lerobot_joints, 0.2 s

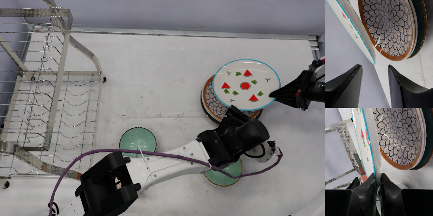R joints -22 117 90 -50 -56 18, 416 -314 143, 43 72 -54, -30 -45 -84, 6. L joints -65 129 106 -19 -27 67, 344 -176 143, 70 -40 -59, -52 29 -81, 39. Camera -9 25 908, 43 0 -90, 3 -100 1
{"right_j1.pos": -21.7, "right_j2.pos": 116.6, "right_j3.pos": 89.7, "right_j4.pos": -50.0, "right_j5.pos": -56.2, "right_j6.pos": 17.9, "right_grip.pos": 6, "left_j1.pos": -65.0, "left_j2.pos": 128.6, "left_j3.pos": 106.2, "left_j4.pos": -19.3, "left_j5.pos": -27.1, "left_j6.pos": 67.0, "left_grip.pos": 43}

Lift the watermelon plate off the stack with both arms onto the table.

{"right_j1.pos": -21.7, "right_j2.pos": 116.4, "right_j3.pos": 89.7, "right_j4.pos": -49.9, "right_j5.pos": -56.6, "right_j6.pos": 18.2, "right_grip.pos": 0, "left_j1.pos": -65.2, "left_j2.pos": 124.7, "left_j3.pos": 105.2, "left_j4.pos": -19.2, "left_j5.pos": -28.2, "left_j6.pos": 66.6, "left_grip.pos": 44}
